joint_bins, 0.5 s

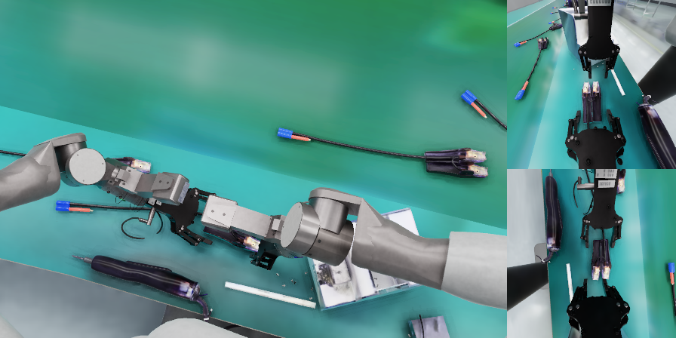R joints 86 31 -107 -117 80 56 -3, 275 14 59, 1 31 -95, 100 -8 -1, 35. L joints -77 64 122 -99 -46 -18 -38, 299 114 22, -8 -83 -54, -100 9 1, 63. Camera 108 -16 1061, 29 7 -95, 25 -97 0

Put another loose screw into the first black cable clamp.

153 141 121 114 138 126 137 128 107 151 124 113 123 139 104 255
